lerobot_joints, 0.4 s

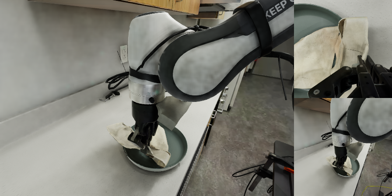R joints 29 25 -1 -105 2 130 20, 564 308 300, -3 3 -100, -12 99 3, 9. Camera 375 552 633, 54 -70 -47, -78 -62 3
{"j1.pos": 28.7, "j2.pos": 25.2, "j3.pos": -0.9, "j4.pos": -104.6, "j5.pos": 2.3, "j6.pos": 129.8, "j7.pos": 19.8, "grip.pos": 11}

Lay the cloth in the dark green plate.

{"j1.pos": 29.9, "j2.pos": 29.5, "j3.pos": -1.6, "j4.pos": -104.1, "j5.pos": 1.0, "j6.pos": 133.9, "j7.pos": 22.2, "grip.pos": 0}
